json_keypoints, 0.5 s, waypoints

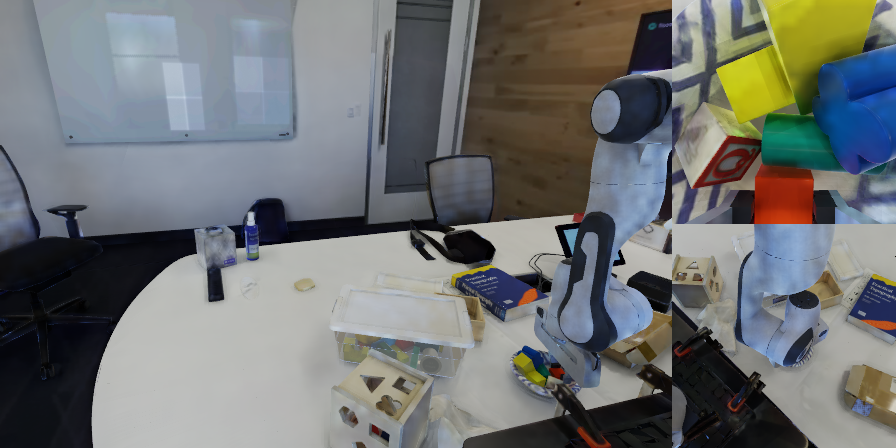R 383 -124 34, -6 -5 -100, 96 -28 -4, 29. Camera -147 603 660, 89 -28 -35, -29 -96 2
{"arm": {"points": [389.8, -117.7, 153.9, 359.0, -116.7, 35.3, 406.4, -130.4, 33.2]}}

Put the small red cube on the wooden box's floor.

{"arm": {"points": [386.3, -126.0, 195.4, 358.4, -124.6, 76.6, 401.2, -137.0, 74.8]}}
